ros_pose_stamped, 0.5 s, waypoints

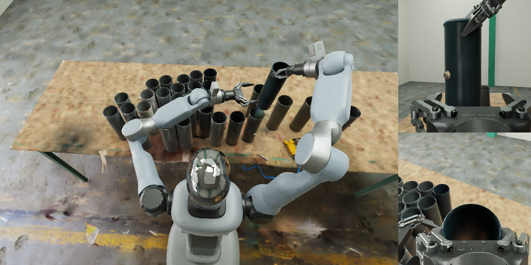R 580 -316 536, 64 37 -68, 49 -87 -1, 87. L 544 -241 430, 19 -98 -2, -98 -19 -7, 103. Camera -198 14 1224, 53 3 -85, 4 -100 -1
right_pose: {position: {x: 0.5798, y: -0.3157, z: 0.5365}, orientation: {x: -0.886, y: -0.232, z: -0.388, w: 0.107}}
right_gripper: {position: 0.0871}
left_pose: {position: {x: 0.5439, y: -0.2406, z: 0.4298}, orientation: {x: 0.535, y: -0.474, z: 0.555, w: 0.427}}
left_gripper: {position: 0.1026}

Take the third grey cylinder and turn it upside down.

right_pose: {position: {x: 0.5673, y: -0.3097, z: 0.5425}, orientation: {x: -0.883, y: -0.233, z: -0.394, w: 0.107}}
right_gripper: {position: 0.0464}
left_pose: {position: {x: 0.5454, y: -0.2398, z: 0.4299}, orientation: {x: 0.535, y: -0.473, z: 0.555, w: 0.426}}
left_gripper: {position: 0.1029}
